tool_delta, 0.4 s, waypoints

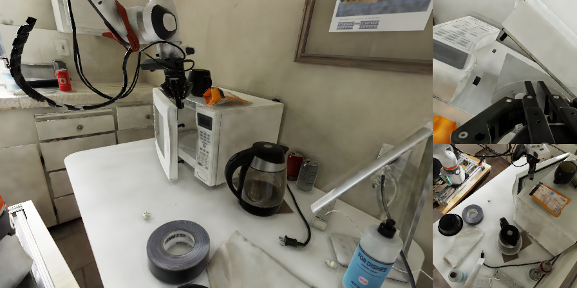R -124 186 803, 17 98 7, -91 12 41, 11. Camera 483, 3 39 92, 100 -7 0

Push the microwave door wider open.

R515522497500501500499
